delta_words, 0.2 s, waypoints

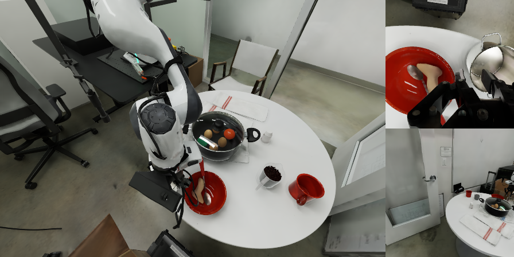R -60 534 209, 0 100 1, -88 0 47, 30. Camera 631, 1 75 66, 100 -1 0

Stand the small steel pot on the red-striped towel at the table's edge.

R right 2 down 21 away 1 tipaway 0 open 1
